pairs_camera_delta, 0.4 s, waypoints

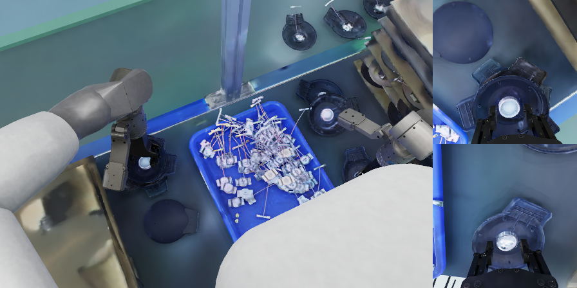R 370 77 900, 0 36 93, 78 -58 23, 41. L -176 40 854, -3 52 86, -98 -18 7, 41. Camera 895, 0 -36 -93

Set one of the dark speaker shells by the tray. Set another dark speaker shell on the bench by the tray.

R: position x=+0 y=+3 z=+9 rotation rx=+0.0 ry=+0.1 rz=-0.1 grip=-1 | L: position x=+0 y=+4 z=+8 rotation rx=+0.0 ry=+0.0 rz=-0.1 grip=-1
